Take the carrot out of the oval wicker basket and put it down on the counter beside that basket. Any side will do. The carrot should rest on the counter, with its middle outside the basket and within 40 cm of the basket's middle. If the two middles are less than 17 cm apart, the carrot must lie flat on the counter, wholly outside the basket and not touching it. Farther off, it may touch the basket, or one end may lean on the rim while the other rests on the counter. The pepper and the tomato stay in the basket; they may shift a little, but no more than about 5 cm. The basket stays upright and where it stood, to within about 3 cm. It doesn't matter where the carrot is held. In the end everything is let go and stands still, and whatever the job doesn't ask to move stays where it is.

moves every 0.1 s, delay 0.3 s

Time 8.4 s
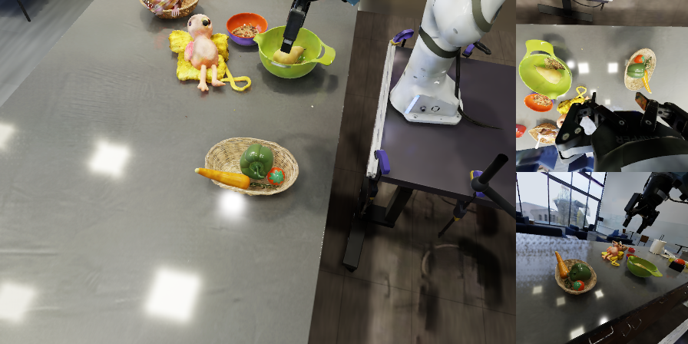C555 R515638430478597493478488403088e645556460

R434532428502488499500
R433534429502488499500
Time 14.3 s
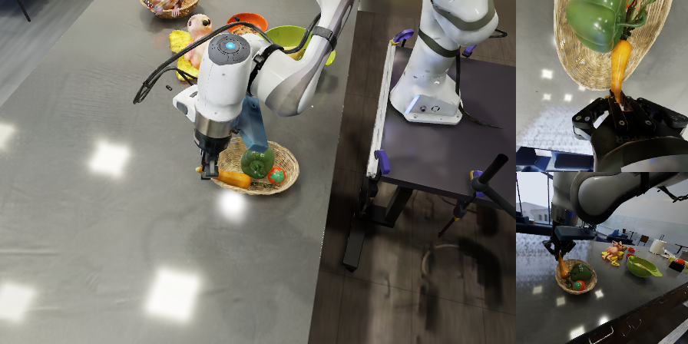C555 R470685377479598497514500401017e566579454

R499468490500508499490
R499464488500509498490
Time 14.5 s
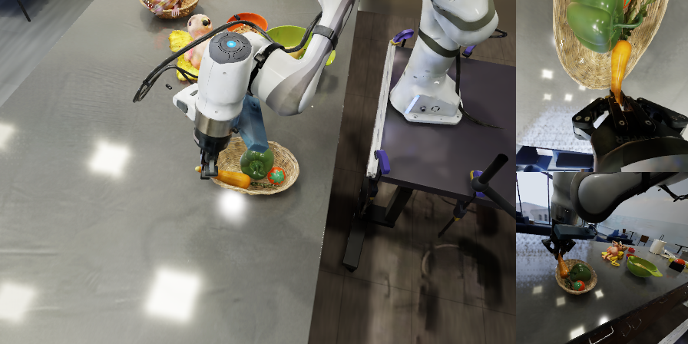C555 R470684377479598497513500401017e567578453

R500462487500510497490
R500462486500510497490
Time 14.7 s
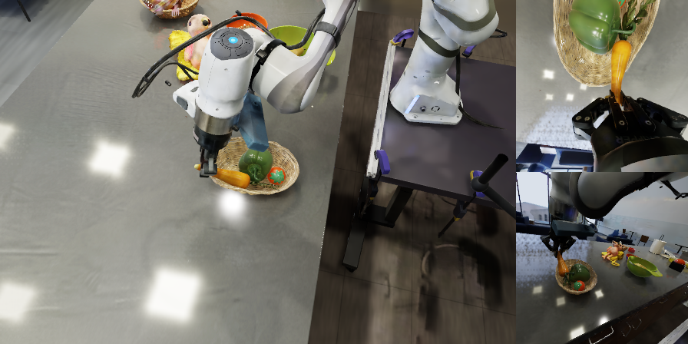C555 R470680376478597498510500401017e568577453

R499463486499509497490
R499475489499507497490
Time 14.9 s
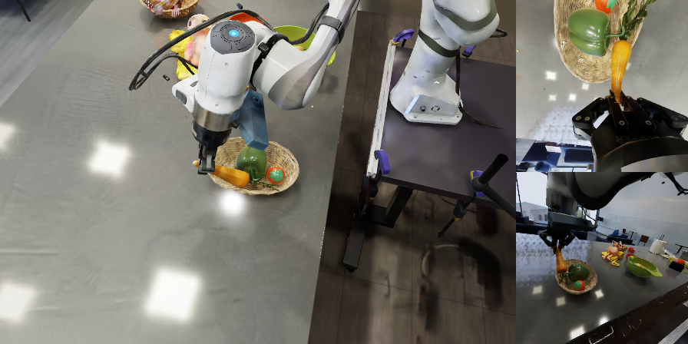C555 R470675375477597499506501400017e569576452

R499486493499504497490
R499496496499502497490
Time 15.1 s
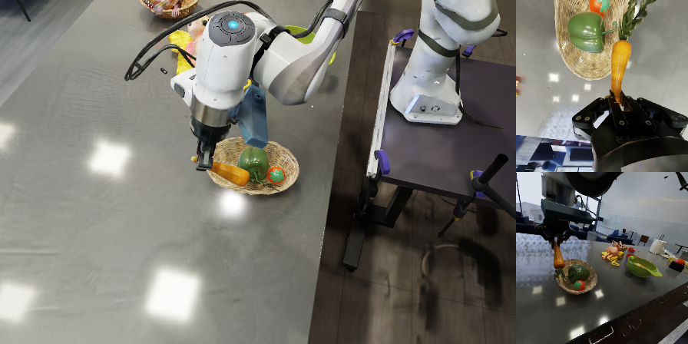C555 R470669373477597501501501400017e570576451

R500500497499501496490
R500501497499501496490
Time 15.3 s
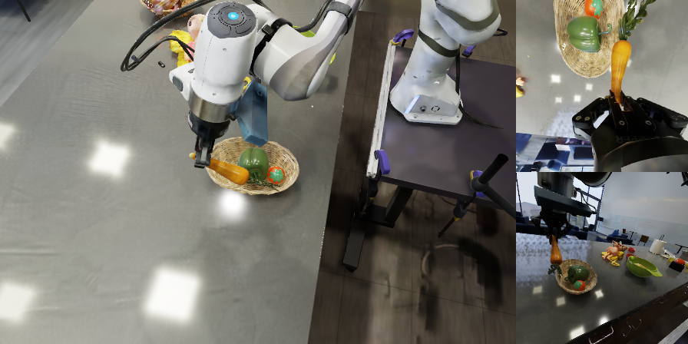C555 R470665372477597501498501400017e571575450

R501500496499501496490
R499500495499500497490
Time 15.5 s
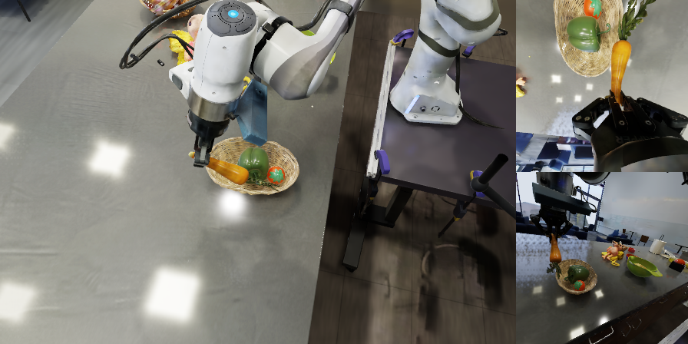C555 R469665372476597502497501400017e571575450

R498501495
R498502497
